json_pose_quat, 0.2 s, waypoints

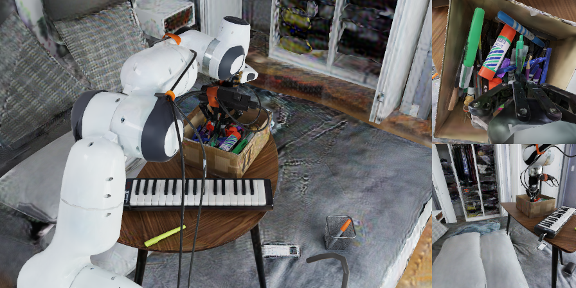R 667 52 83, -11 10 -99, -27 95 13, 8. Camera -334 -449 980, 68 34 -65, 45 -89 0
{"arm": {"position": [0.667, 0.052, 0.083], "rotation": [0.047, 0.141, -0.987, -0.057], "gripper": 0.008}}

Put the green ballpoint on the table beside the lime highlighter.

{"arm": {"position": [0.656, 0.051, 0.143], "rotation": [0.051, 0.139, -0.987, -0.055], "gripper": 0.000}}
